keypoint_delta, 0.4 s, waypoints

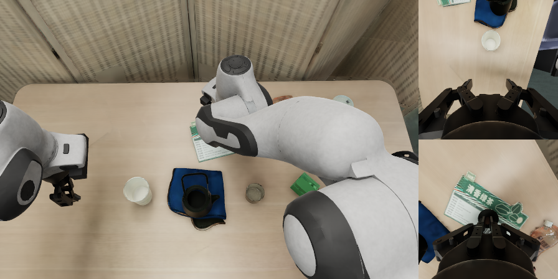R 54 855 423, 0 100 0, 67 0 74, 11. L -336 696 205, 0 100 0, 12 0 -99, 85. Camera 903, -1 91 41, 100 1 0

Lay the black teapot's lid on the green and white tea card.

R499500499505501506494501493 L500500500500500505501500496
